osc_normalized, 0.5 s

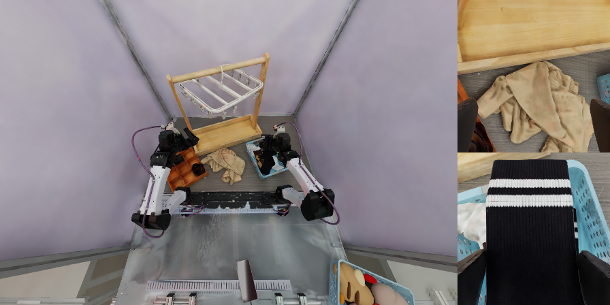R 322 -247 184, 85 11 -51, 7 -99 -10, 73. L 273 245 298, 86 -18 -49, 9 -88 47, 88. Camera -188 4 950, 50 2 -86, -1 -100 -3

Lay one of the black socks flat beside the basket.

[-0.075, -0.228, 0.489, -0.147, -0.098, -0.053, -0.53, 0.000, 0.000, 0.000, 0.000, 0.000, 0.000, -1.00]
